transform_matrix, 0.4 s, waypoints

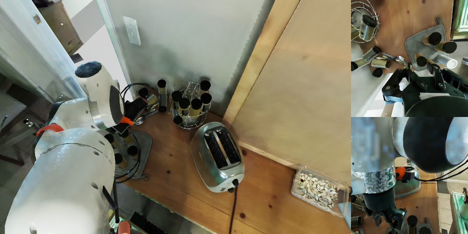R 391 373 139, 3 -1 -100, -100 8 -3, 60. Camera 197 7 853, 41 25 -88, 51 -86 0
matrix: -0.078 -0.997 0.030 0.391 -0.997 0.077 -0.009 0.373 0.007 -0.031 -1.000 0.139; gripper: 0.060

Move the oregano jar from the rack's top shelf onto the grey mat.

matrix: -0.072 -0.997 0.003 0.433 -0.997 0.072 0.005 0.339 -0.005 -0.003 -1.000 0.190
